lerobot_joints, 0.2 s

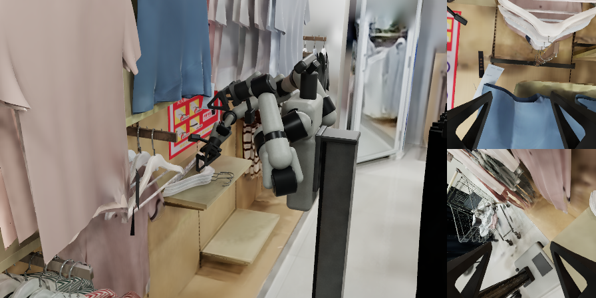R joints -57 51 -72 -100 84 30 -23, 416 -19 169, 9 80 -60, 66 -50 -57, 89. L joints 27 70 125 -142 31 -60 -88, 246 222 521, 90 -2 -43, -1 100 -8, 89. Camera -392 1670 929, 37 -87 -34, -92 -39 0
{"right_j1.pos": -56.7, "right_j2.pos": 50.6, "right_j3.pos": -71.7, "right_j4.pos": -100.1, "right_j5.pos": 83.8, "right_j6.pos": 29.6, "right_j7.pos": -22.7, "right_grip.pos": 99, "left_j1.pos": 27.1, "left_j2.pos": 69.6, "left_j3.pos": 125.5, "left_j4.pos": -142.3, "left_j5.pos": 31.0, "left_j6.pos": -59.7, "left_j7.pos": -88.5, "left_grip.pos": 99}

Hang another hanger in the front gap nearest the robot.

{"right_j1.pos": -61.8, "right_j2.pos": 44.4, "right_j3.pos": -70.1, "right_j4.pos": -92.5, "right_j5.pos": 72.6, "right_j6.pos": 39.3, "right_j7.pos": -29.1, "right_grip.pos": 100, "left_j1.pos": 27.1, "left_j2.pos": 69.6, "left_j3.pos": 125.5, "left_j4.pos": -142.3, "left_j5.pos": 31.0, "left_j6.pos": -59.7, "left_j7.pos": -88.5, "left_grip.pos": 99}
